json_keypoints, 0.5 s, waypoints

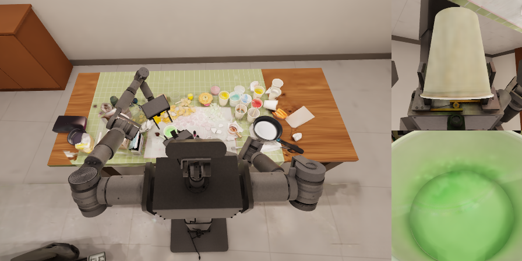R 387 145 189, 71 44 -55, 52 -85 0, 71. L 450 185 199, -71 -45 -55, 54 -84 -1, 79. Camera -170 -6 1255, 48 1 -88, -2 -100 -2
{"right": {"points": [302.2, 92.3, 256.0, 363.3, 183.7, 189.6, 411.0, 106.0, 189.2]}, "left": {"points": [534.5, 238.4, 264.7, 476.7, 142.8, 198.4, 423.0, 226.6, 199.1]}}

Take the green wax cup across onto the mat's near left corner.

{"right": {"points": [302.6, 92.3, 257.1, 363.5, 183.9, 191.0, 411.3, 106.3, 190.3]}, "left": {"points": [510.2, 221.3, 253.0, 451.6, 126.0, 186.7, 398.1, 210.4, 188.0]}}
